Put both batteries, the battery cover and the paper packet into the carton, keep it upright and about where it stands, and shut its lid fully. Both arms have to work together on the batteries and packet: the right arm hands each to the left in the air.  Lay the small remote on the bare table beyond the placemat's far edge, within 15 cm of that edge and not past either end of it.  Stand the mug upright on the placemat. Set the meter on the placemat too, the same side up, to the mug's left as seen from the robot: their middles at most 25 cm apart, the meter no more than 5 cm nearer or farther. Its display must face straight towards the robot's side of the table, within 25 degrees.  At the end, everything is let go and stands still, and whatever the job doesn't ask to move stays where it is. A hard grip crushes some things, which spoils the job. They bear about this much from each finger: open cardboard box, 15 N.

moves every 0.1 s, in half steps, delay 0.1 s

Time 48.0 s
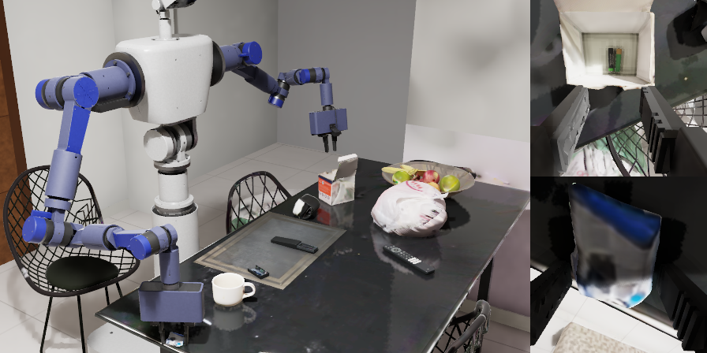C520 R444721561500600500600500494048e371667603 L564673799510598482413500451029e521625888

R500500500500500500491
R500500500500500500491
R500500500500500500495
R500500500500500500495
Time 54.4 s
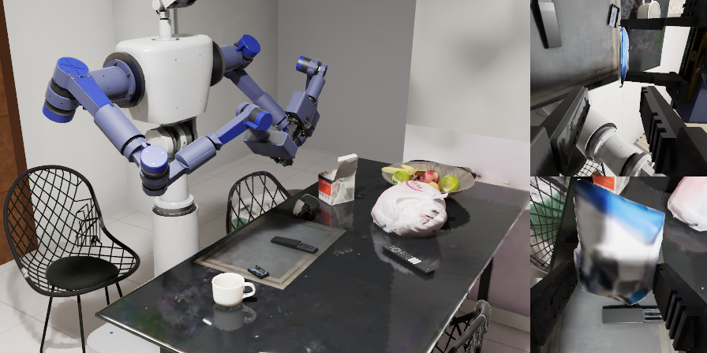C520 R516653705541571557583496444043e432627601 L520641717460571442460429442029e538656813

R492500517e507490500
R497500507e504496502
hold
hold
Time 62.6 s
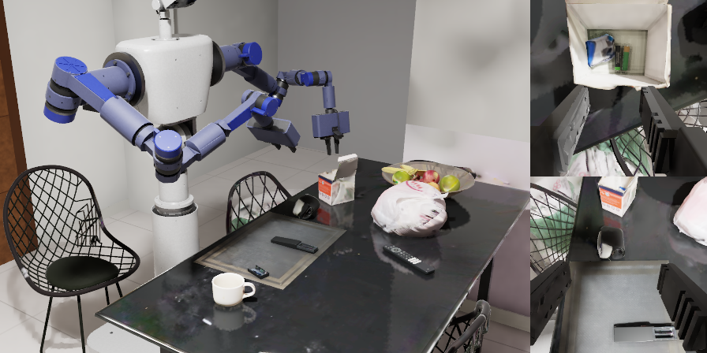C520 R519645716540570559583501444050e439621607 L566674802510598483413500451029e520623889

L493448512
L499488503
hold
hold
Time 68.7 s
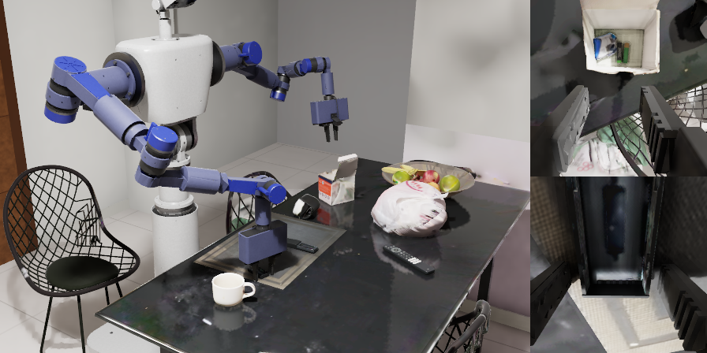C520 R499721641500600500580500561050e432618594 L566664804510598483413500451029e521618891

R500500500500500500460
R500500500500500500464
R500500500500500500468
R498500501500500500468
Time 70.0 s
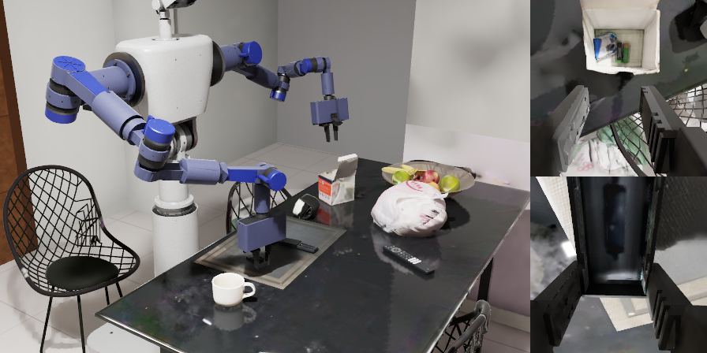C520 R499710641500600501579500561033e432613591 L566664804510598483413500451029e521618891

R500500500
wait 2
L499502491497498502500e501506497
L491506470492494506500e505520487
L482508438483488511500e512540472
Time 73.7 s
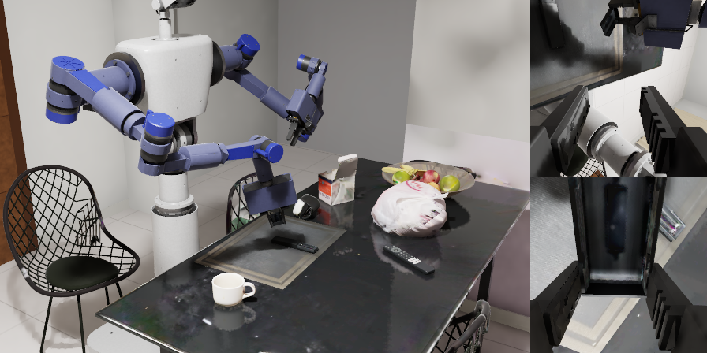C520 R511689673523594526597476504033e434609592 L520640718460571442460430441029e548646825

R517432578532534497490e505492504
R513432576532532500490e506492505
R508432572531528503490e506494505
R505434567531526503490e505494504
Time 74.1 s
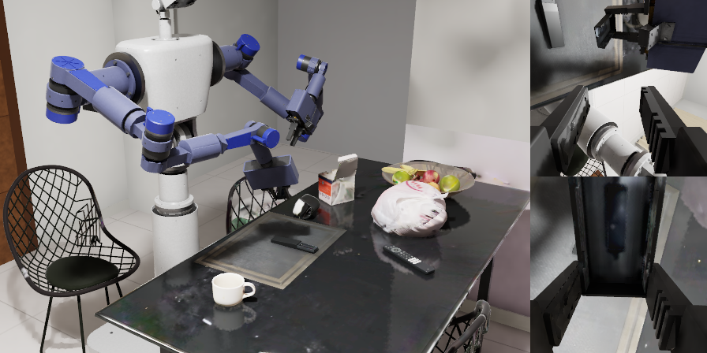C520 R514675689532585541594479472033e435608593 L520640718460571442460430441029e548646825

R503436561529524504490e505494504
R500440556528520505490e505494504
R498446550526518506490e505494504
R497454541521514505490e504496502
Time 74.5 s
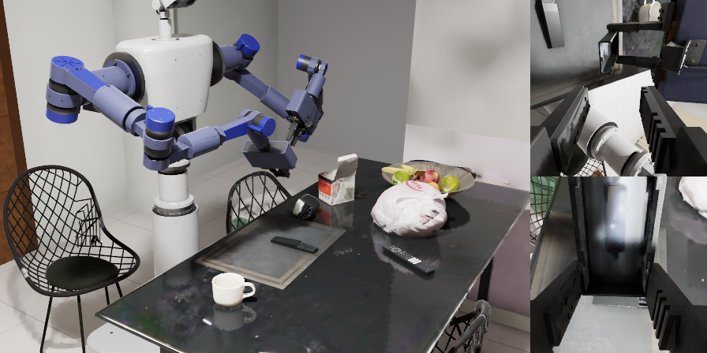C520 R515661702537576553587491451033e436607594 L520640718460571442460430441029e548646825

R497462531515512504490e504498502
R499472523512508504490e501498502
R499484513508504502490e500498500
R499494506e500500500
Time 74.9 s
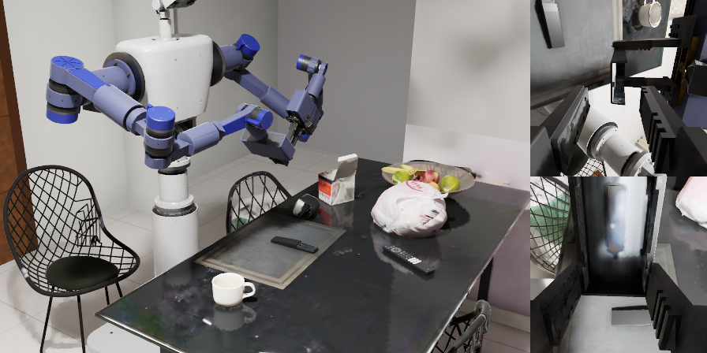C520 R514654708539571558583500444033e436606594 L520640718460571442460430441029e548646825

hold
hold
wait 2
R509486513
R519472528
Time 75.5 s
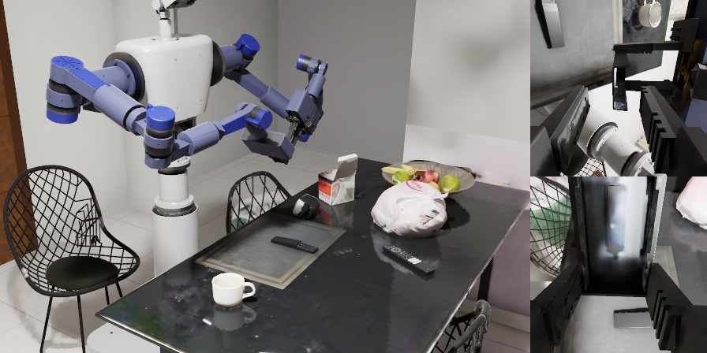C520 R514653709540571559583500444033e437606595 L520640718460571442460430441029e548646825

R523466533
R521466534
R511482519
R502496506
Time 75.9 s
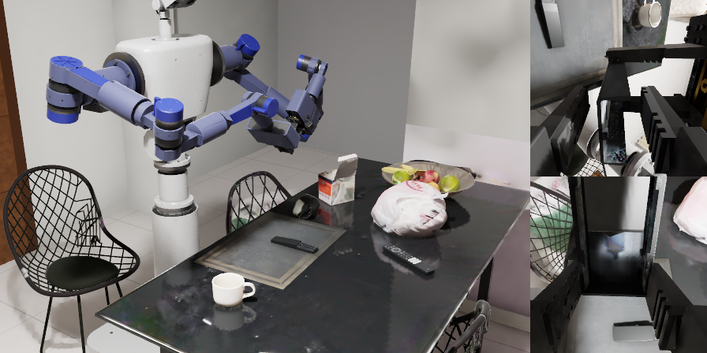C520 R519646716540570559583500444033e442603600 L520640718460571442460430441029e548646825

hold
hold
L500500500500500500471
L500500500500500500470
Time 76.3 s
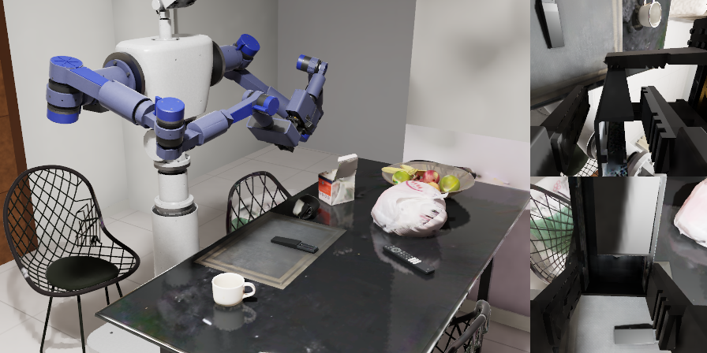C520 R519645717540570559583500444033e442603601 L520640718460571442460430441022e548646825

L500500500500500500484
hold
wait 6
R500500500500500500517
R502500499500500500517
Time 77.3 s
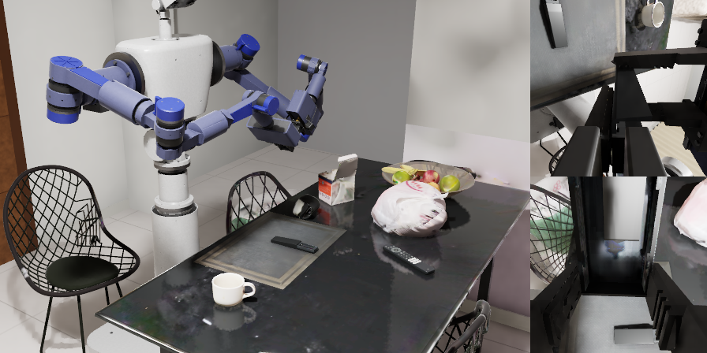C520 R519645717540570559583500444035e442602601 L521641719461572443459431440001e548645825

R502500499500500500512
hold
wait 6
L506506505e497502509
L525522522501500494500e491504533
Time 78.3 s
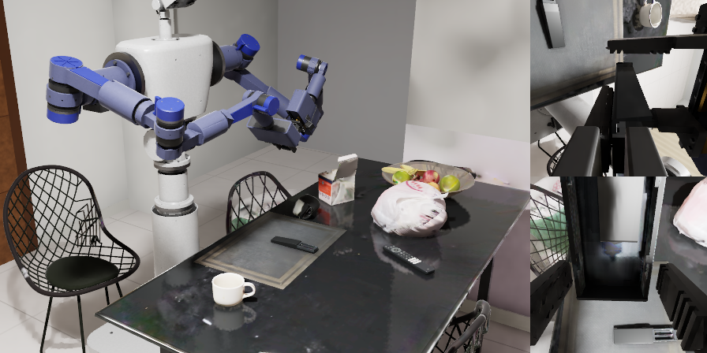C520 R519645716540570559583500444049e442602601 L521640718461572442460430441001e548645825

L549542547501498487500e482506563
L569558572503498479500e471504592
L578572597506498474500e463496612
L582578621510500469500e455484625
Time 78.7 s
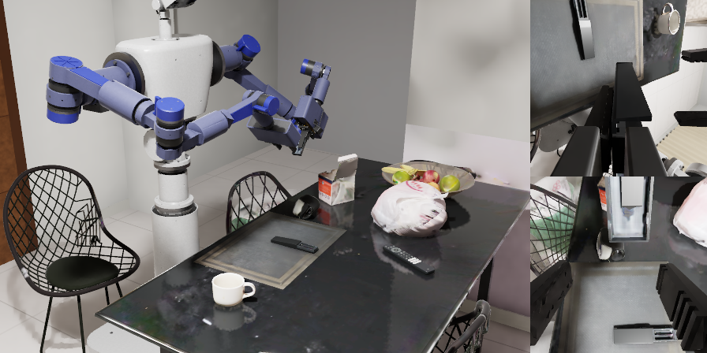C520 R519645716540570559583500444049e442602601 L532649730470576443451436441001e543645841

L583580642517504464500e451468633
L578572657523508463500e448452630
L570558663528514464500e450438622
L560544662530518465500e452426610
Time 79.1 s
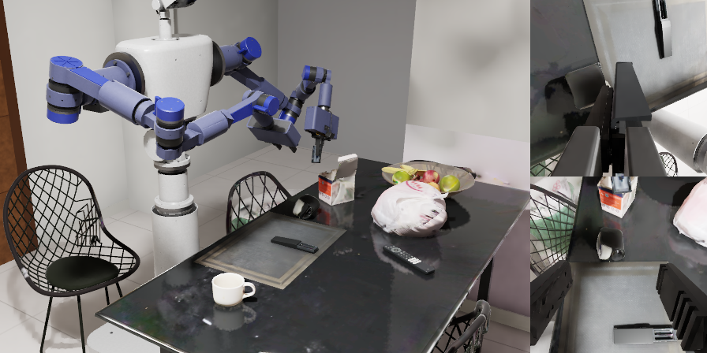C520 R519645716540570559583500444049e442602601 L549665761489589455432460438001e533638868

L552528654531520467500e455422597
L539516635530520472500e463422576
L531504612527520479500e472430558
L522500582521516485500e484444537
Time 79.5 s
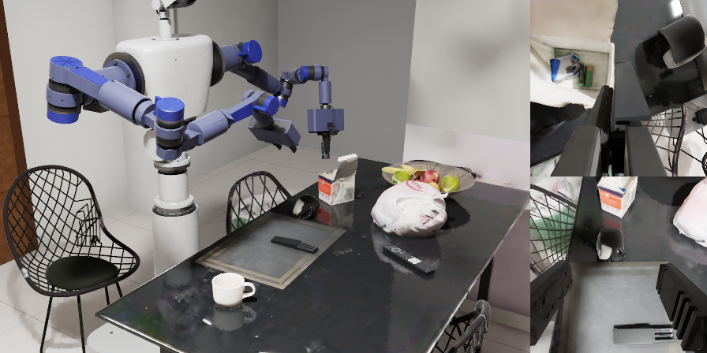C520 R519645716540570559583500444049e442602601 L560670791505597475416491446001e524623887

L513498547513508491500e492466520
L505500518505502497500e497488507
hold
hold
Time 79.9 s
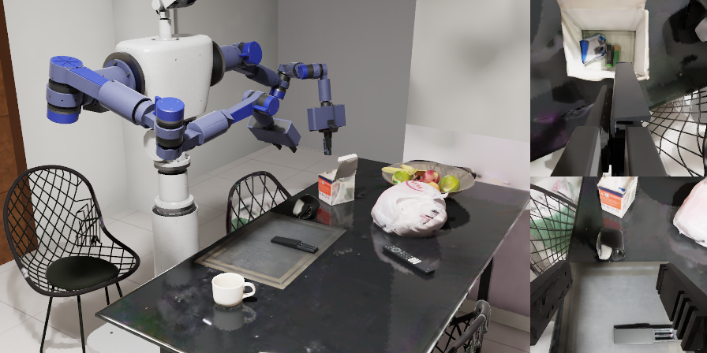C520 R519645716540570559583500444049e442602601 L562670800510598482413500450001e522617891

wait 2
L514540488e502524489
L534636465498498501500e500572464
L530706448e492602445
L505674458503502501500e489584452
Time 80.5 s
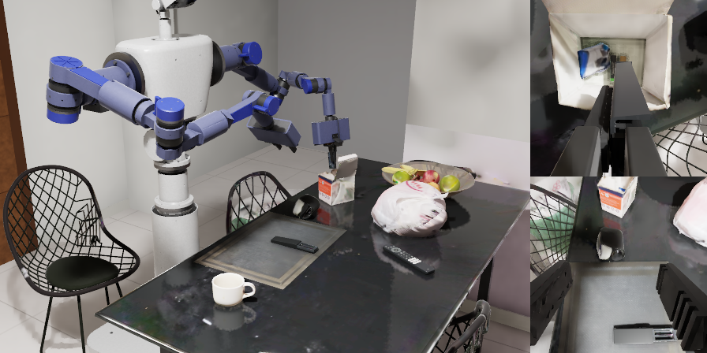C520 R519645716540570559583500444049e442602601 L567682797511598482414500450001e522623888

L495574482e494536477
L497512495
hold
hold
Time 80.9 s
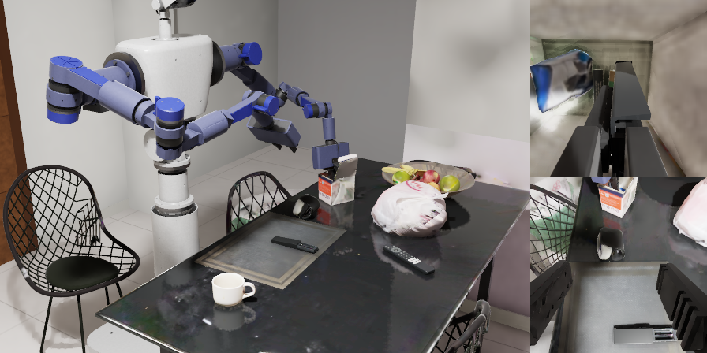C520 R519645716540570559583500444049e442602601 L567705791509598483413500450001e521634882

hold
L501500502500500500530
L501500502500500500530
L500500500500500500518
hold
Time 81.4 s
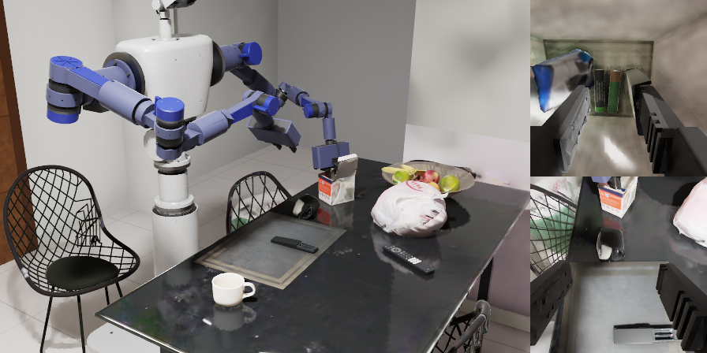C520 R519645716540570559583500444049e442602601 L567705791510598483413500450028e521633882

hold
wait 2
L498452504
L496404508
L497402509
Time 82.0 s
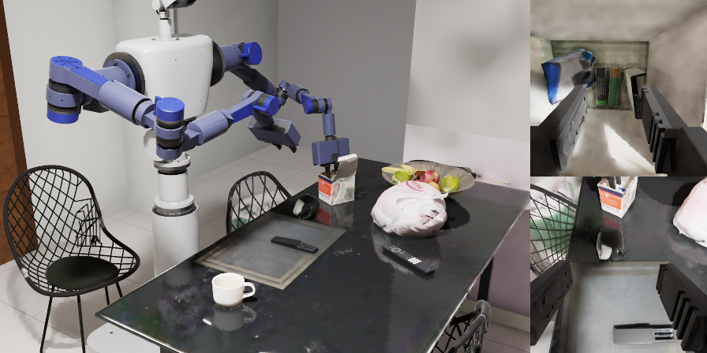C520 R519645716540570559583500444049e442602601 L567698792510598483413500451029e521631883

L497412509
L497414509
L497412507
L497412507
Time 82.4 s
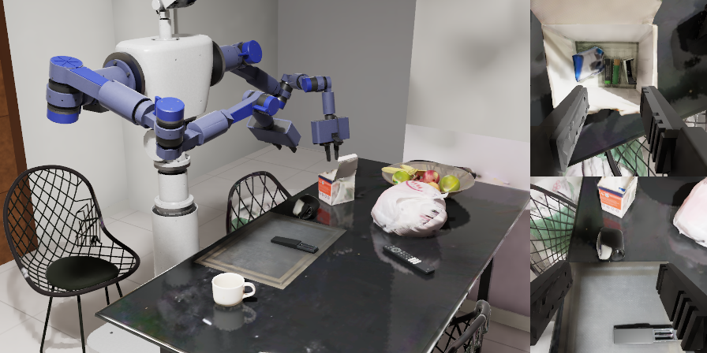C520 R519645716540570559583500444049e442602601 L566678794510598483413500451029e525625885

L498412508
L499450506
L502488499
hold
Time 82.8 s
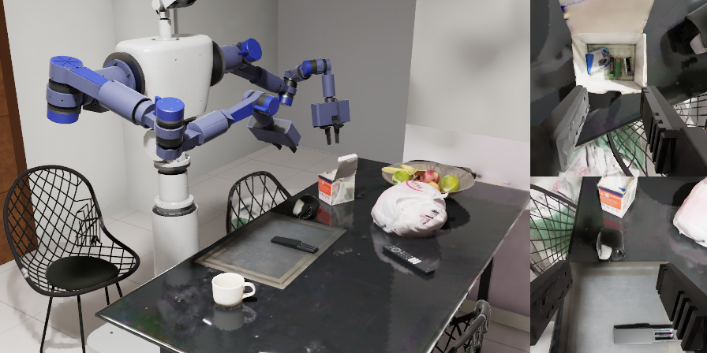C520 R519645716540570559583500444049e442602601 L566664795510598483413500450029e529622884

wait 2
L511506495501498502500e507516485
L541516475503494505500e531554440
L565520443508494509500e565584378
L572508410513498513500e587580326
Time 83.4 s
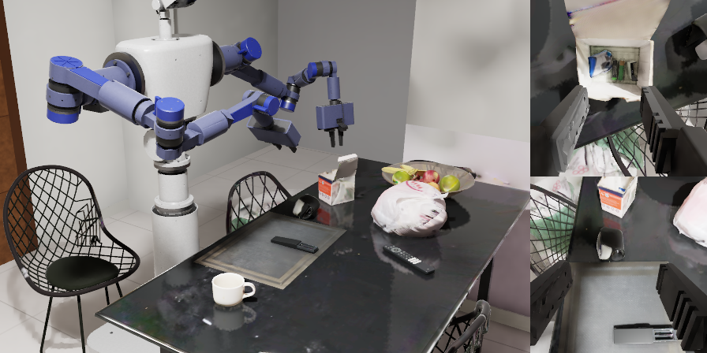C520 R519645716540570559583500444049e442602601 L571667792508599486415499448029e534628874

L560486389518504512500e593552303
L540466392517508508500e577518319
L522466427512508504500e547498378
L509482470504504499500e518496452
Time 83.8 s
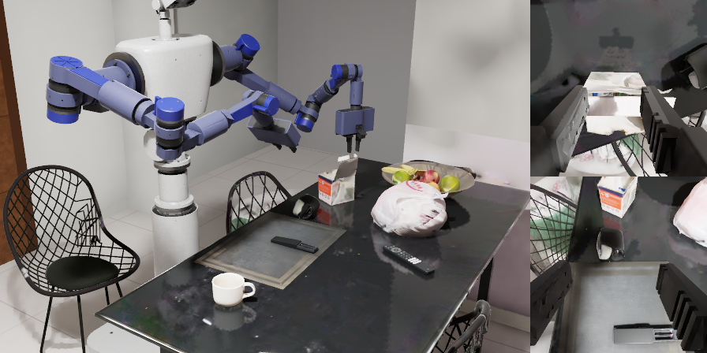C520 R519645716540570559583500444049e442602601 L582664772500600499413499450029e549639840

L501494494
hold
hold
hold
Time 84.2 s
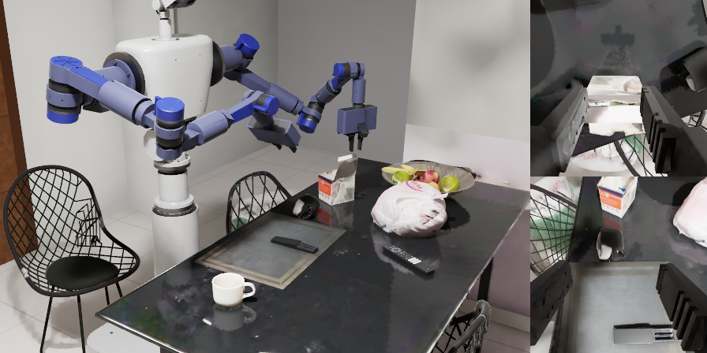C520 R519645716540570559583500444049e442602601 L583663770500600500413500451029e551638834

L500512500
L500524500
L500528500
L500528500e501486526
L500522500e505480528
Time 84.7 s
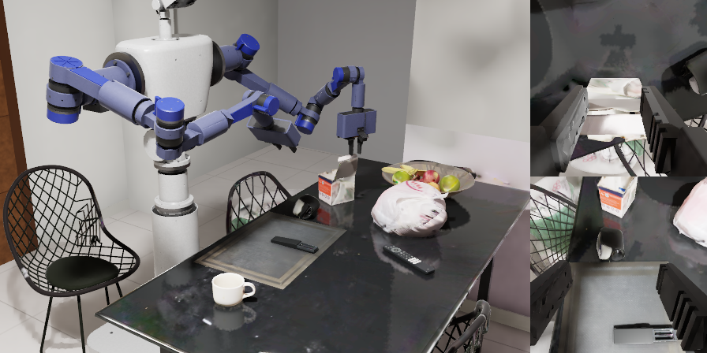C520 R519645716540570559583500444049e442602601 L583667770500600500413500451029e550640836

L501520504
L501524502
L500528500
L500528500
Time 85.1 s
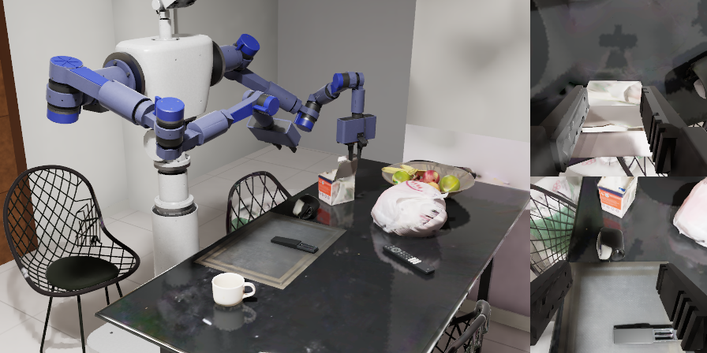C520 R519645716540570559583500444049e442602601 L583672770500600500413500451029e550638840

L498522501
L494516509e495496518
L490516517e494496526
L489516520
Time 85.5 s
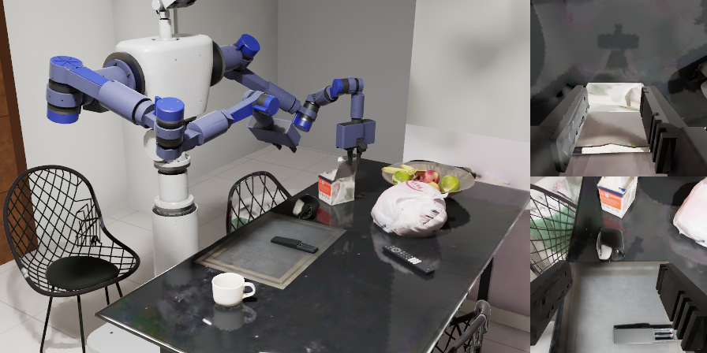C520 R519645716540570559583500444049e442602601 L582677771501600500413501451029e548639843

L487510521
L487502523
L485500525
L485502525
